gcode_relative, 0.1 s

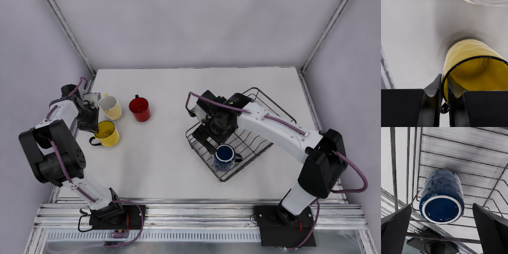R 234 -67 147, 16 19 -97, 76 -65 0, 86. L 334 443 75, 34 4 -94, -1 -100 -5, 6. Camera -113 13 858, 50 3 -86, 1 -100 -3

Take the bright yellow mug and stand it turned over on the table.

T1 G91 G1 X0.0 Y0.2 Z1.0 A-0.1 B-0.1 C0.0 S86.4
T2 G91 G1 X0.0 Y0.0 Z0.0 A0.1 B0.0 C0.0 S0.0
